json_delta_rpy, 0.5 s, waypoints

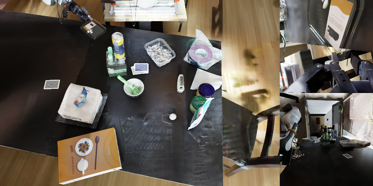R 84 -412 4, 36 80 -48, -20 -43 -88, 29. Camera 1186 -33 950, -46 0 -89, -1 100 0

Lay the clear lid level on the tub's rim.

{"arm": {"position": {"x": 0.2, "y": 7.4, "z": -1.6}, "rotation": {"roll": -1.2, "pitch": 0.1, "yaw": 0.3}, "grip": 0.32}}
